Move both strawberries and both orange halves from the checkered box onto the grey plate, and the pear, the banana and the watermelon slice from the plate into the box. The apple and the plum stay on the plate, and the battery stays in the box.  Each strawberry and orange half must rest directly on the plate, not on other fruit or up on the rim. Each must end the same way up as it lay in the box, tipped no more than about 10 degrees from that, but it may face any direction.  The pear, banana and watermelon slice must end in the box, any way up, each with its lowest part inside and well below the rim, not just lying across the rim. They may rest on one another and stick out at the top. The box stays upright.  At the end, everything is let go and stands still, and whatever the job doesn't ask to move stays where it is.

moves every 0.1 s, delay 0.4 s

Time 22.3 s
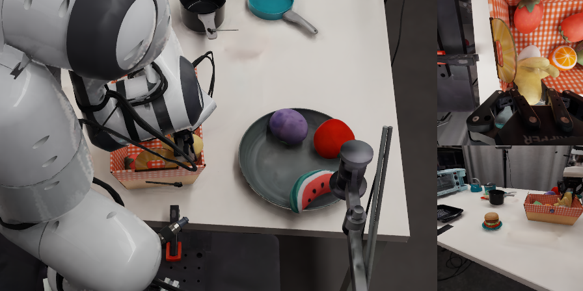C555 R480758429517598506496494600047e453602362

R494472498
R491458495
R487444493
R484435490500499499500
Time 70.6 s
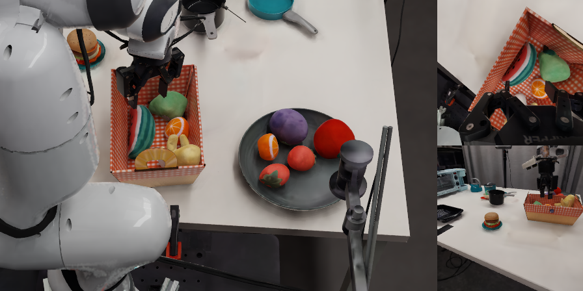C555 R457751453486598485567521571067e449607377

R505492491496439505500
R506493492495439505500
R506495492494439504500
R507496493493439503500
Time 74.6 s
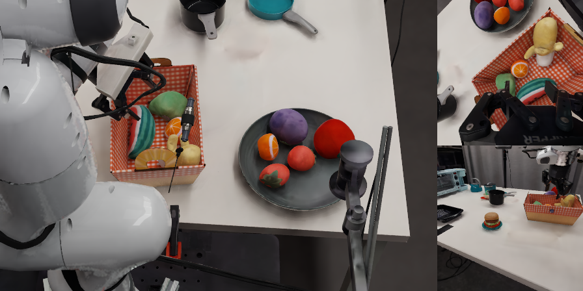C555 R458746448548587507451533419067e445603365

R500500502
R500500502
hold
hold
hold
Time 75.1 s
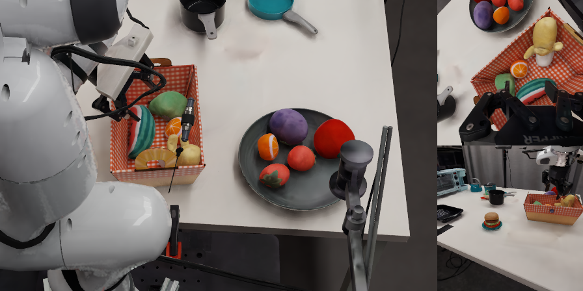C555 R458747448548587507451533419067e445603365

hold
hold
R503505500
R506510501
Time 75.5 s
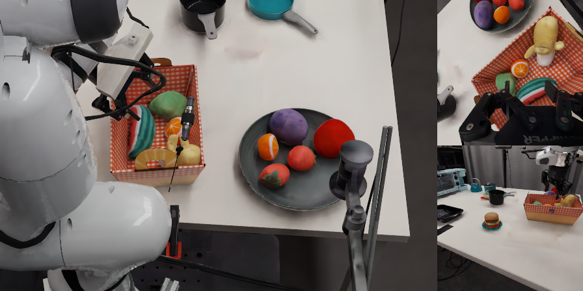C555 R458747448548587507451533419067e445603366

R513524503
R519536505
R524544507
R526548507
R523546508
R520542507
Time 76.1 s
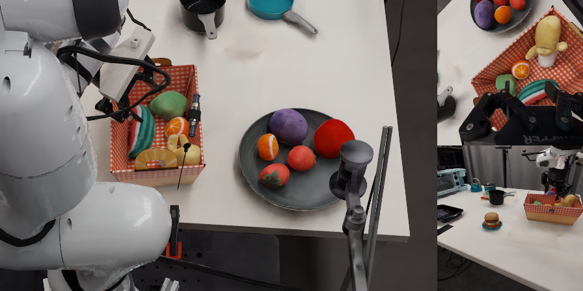C555 R460749448549587508452534419067e445604369

R516535507
R513529506
R510522504
R509517503
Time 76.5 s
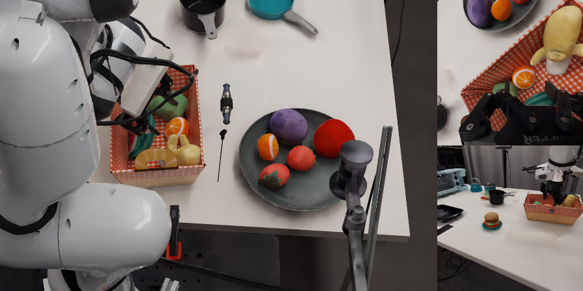C555 R468762449549587507452534419067e447609381

R506510502
R504505502
R502502502
R502500501
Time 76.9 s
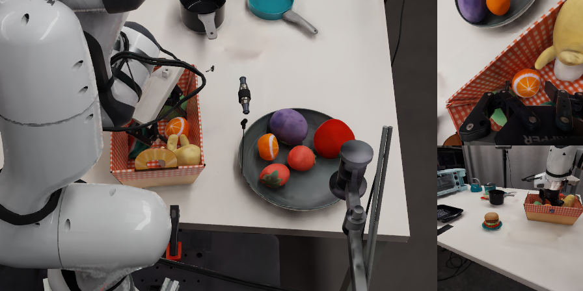C555 R471770450549587507452533419067e449613390

R501499500501500501460
R501499499500500500460
R499499499500500500460
R498498498500500500460
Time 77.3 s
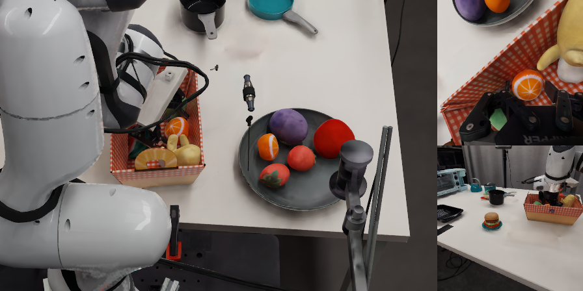C555 R472772451548587507452533419067e449615392

R498498498500500500460
R498497498500500500460
R494490497500500500460
R491483496
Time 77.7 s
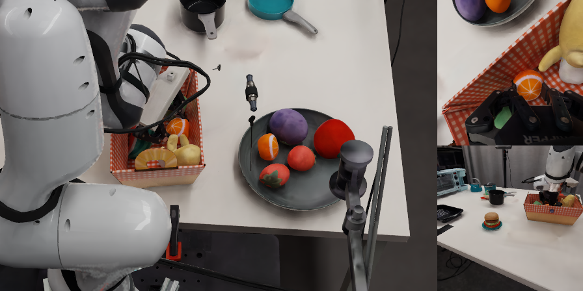C555 R473772451548588507451533419046e449615392

R485467494
R480453492
R476436488
R475425484
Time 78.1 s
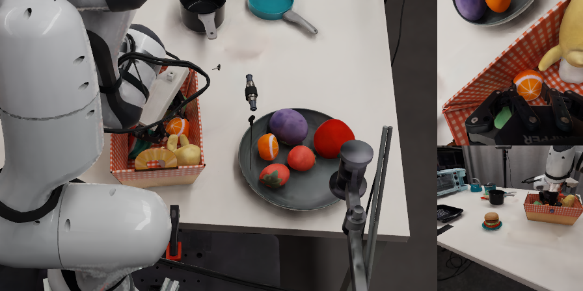C555 R472772451548588508451534419046e449614390

R491428477499500498490
R508435470498502498490
R539454462498505498490
R561470457497507499490
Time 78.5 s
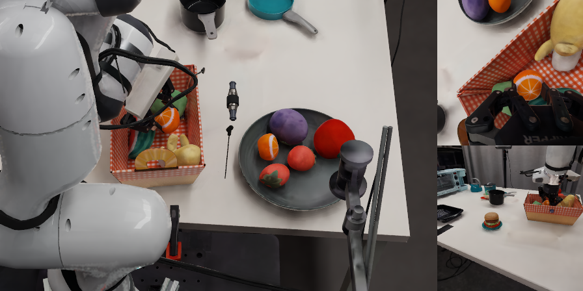C555 R465760452546588508450533420046e447609380

R578484454497508500490
R586491455497509500490
R586495459499508501490
R584496461499507501490
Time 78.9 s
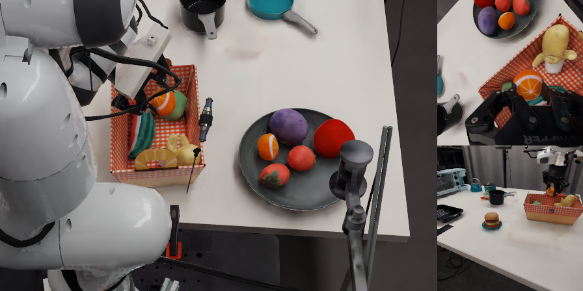C555 R469746448548587508449535422046e447603365

R583497463499507501490
R583497465499507501490
R582499467499507500490
R582501471499506500490
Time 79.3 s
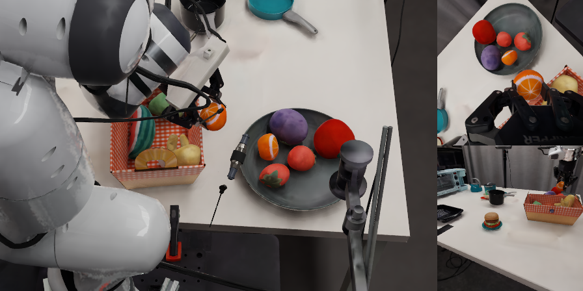C555 R498743435549587500439534428046e452601357

R572509477499505500490
R563516482499504500490
R543521490
R528523496
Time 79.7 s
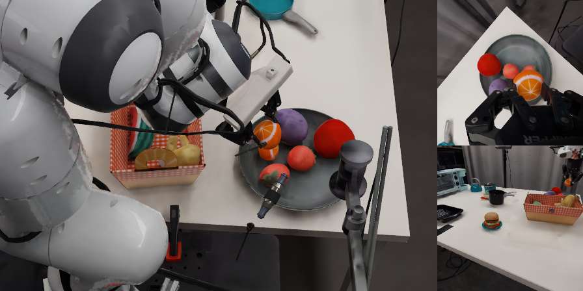C555 R520742425548588496433534434046e456602356

R516517500
R509511502
R507505502
R506501502
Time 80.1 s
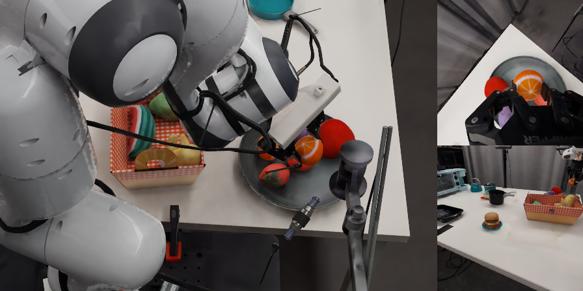C555 R536745419548588494430534437046e462603361

R506499502
R505499501
R504500501
R503501500
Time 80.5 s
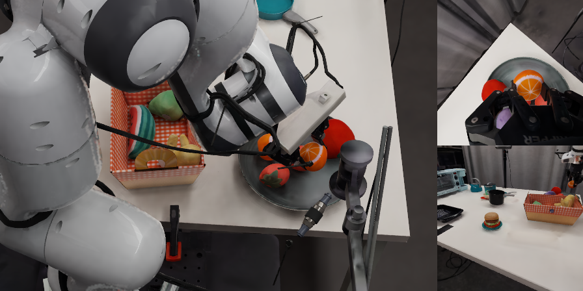C555 R538749419547588494430533437046e464605365

hold
hold
hold
hold
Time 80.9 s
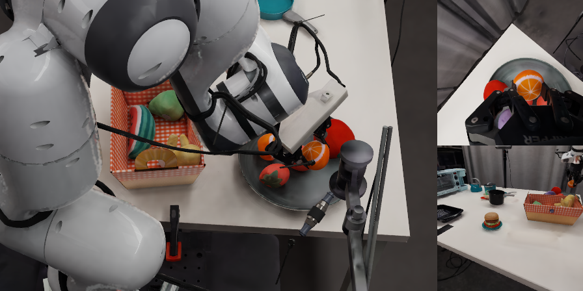C555 R539748419548588494430534437046e464605366

hold
hold
hold
hold
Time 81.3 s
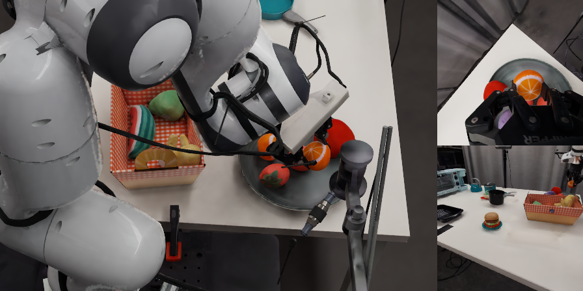C555 R540749419548588494430533437046e465605366

R501506500
R502513500
R505528501
R508542501
R510549501
R511550501
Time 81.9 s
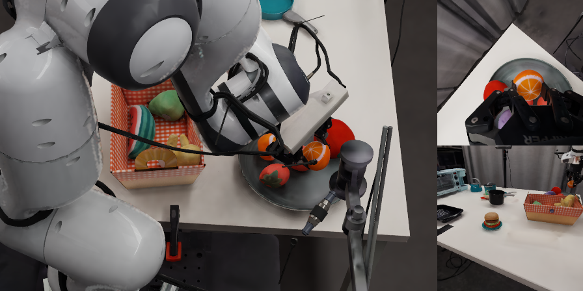C555 R539750419548587494430534437046e466606368

R511544501
R510537502
R509528501
R507521501
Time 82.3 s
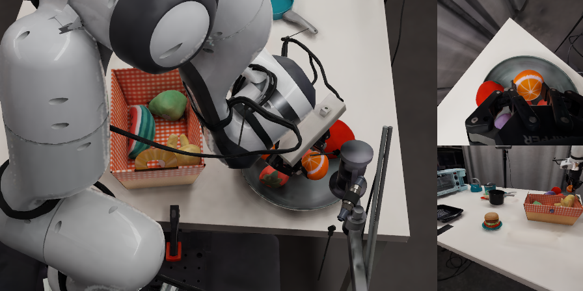C555 R540761419548588494430534437046e470611377

R506512501
R505505501
R504500501
R503499501
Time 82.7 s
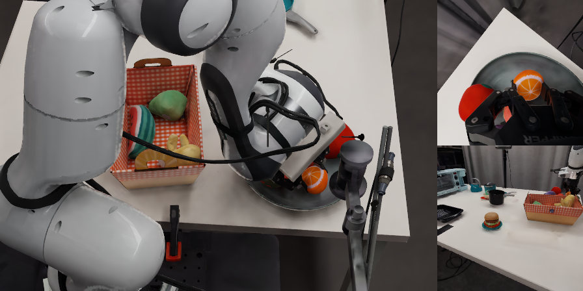C555 R541771419548588493430533436046e474617386

R502499500500500500519
R501498499499500500519
R500498499499500500519
R498497499499500500513
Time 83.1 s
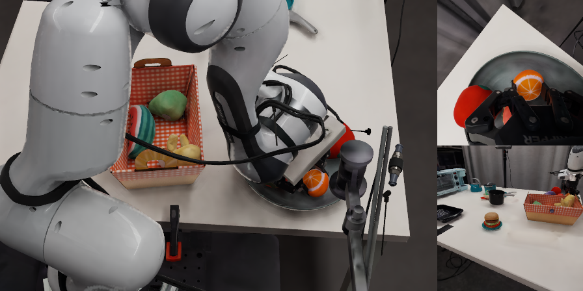C555 R542772419548588494430533437046e475619388

R496491500
R493485501
R489470501
R484456501
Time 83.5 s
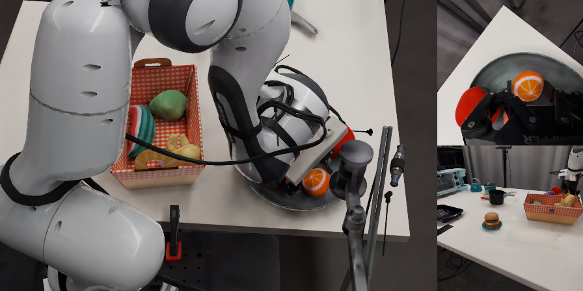C555 R543772419548588494430534437065e475619388

R480436498499500503500
R477421494499500507500
R479421490500499512515
R479434487500498514515
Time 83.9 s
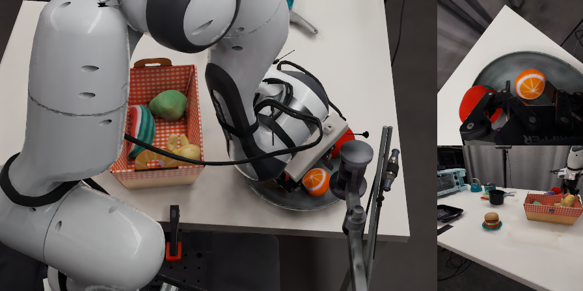C555 R543770421547588494430533437065e474617386

R480442484500498517512
R480458483500498516500
R481462486500498518506
R482463488501497519507
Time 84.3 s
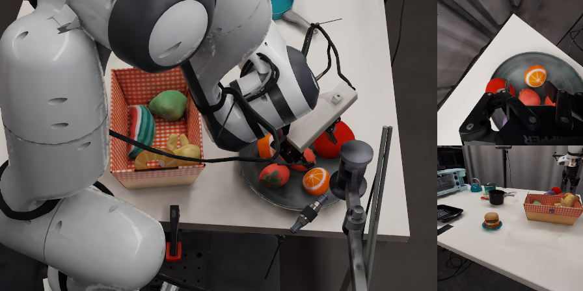C555 R542751424542591495427531439071e467608372

R483469491500497518507
R485474494500497514500
R484484496500497510500
R483493497499497508500
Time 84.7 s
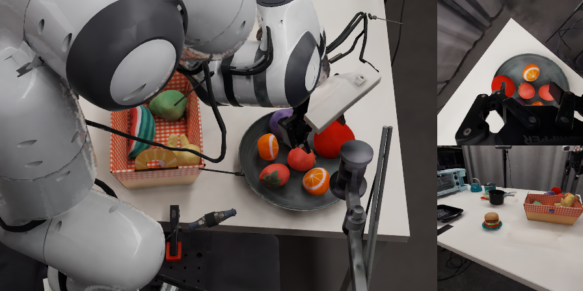C555 R542738422529596497423522440083e461603358

R482498497499498507500
R483500498499498506500
R484499498499498505500
R485499498499498505500
